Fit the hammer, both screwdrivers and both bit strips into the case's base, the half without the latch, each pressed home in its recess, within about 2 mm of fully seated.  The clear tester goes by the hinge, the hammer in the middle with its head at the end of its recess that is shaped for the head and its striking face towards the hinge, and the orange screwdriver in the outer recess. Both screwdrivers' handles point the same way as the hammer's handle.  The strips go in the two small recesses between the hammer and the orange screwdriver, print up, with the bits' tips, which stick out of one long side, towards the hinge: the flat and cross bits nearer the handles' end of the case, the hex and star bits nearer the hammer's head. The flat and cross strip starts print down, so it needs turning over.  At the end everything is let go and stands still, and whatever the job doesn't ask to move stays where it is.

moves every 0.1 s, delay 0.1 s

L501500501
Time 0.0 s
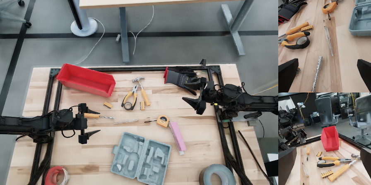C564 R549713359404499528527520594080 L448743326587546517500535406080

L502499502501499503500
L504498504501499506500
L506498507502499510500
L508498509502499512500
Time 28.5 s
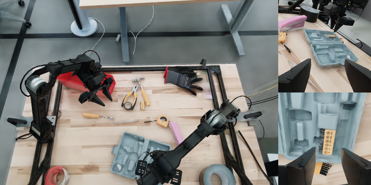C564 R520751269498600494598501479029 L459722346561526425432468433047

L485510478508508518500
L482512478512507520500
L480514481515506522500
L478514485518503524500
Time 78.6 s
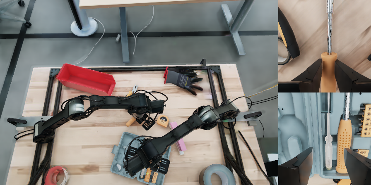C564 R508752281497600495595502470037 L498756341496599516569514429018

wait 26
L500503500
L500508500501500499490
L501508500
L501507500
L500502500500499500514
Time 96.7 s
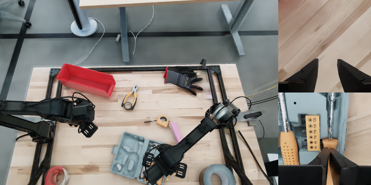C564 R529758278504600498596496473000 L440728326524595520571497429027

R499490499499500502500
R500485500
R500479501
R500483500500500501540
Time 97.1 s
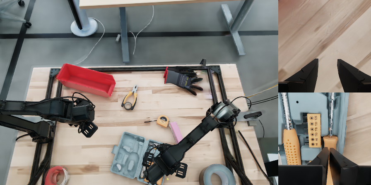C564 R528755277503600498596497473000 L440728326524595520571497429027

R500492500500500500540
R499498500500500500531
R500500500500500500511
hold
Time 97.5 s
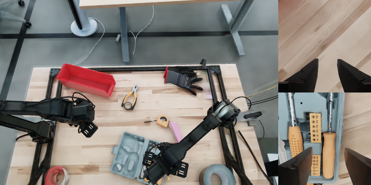C564 R528751277503600498596497473039 L440728326524595520571497429027

hold
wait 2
R506486504
R519464514
R522457516
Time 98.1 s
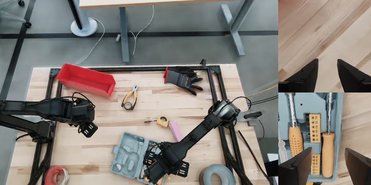C564 R530747279502600498596497473039 L440728326524595520571497429027

R513477510
R503495503
hold
hold
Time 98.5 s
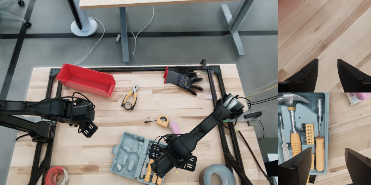C564 R534739282503600498596497473039 L440728326524595520571497429027

hold
hold
hold
hold
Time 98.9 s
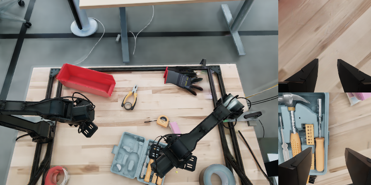C564 R535739282503600498596497473039 L440728326524595520571497429027

hold
hold
hold
hold
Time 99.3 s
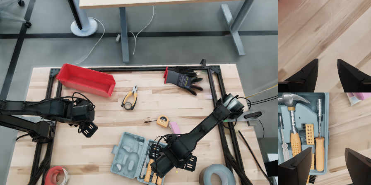C564 R534739282503600498596497473039 L440728326524595520571497429027

hold
hold
hold
hold
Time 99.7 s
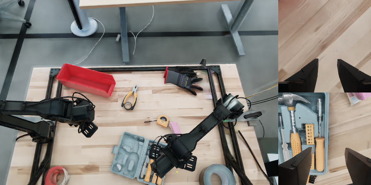C564 R534739282503600498596497473039 L440728326524595520571497429027

done
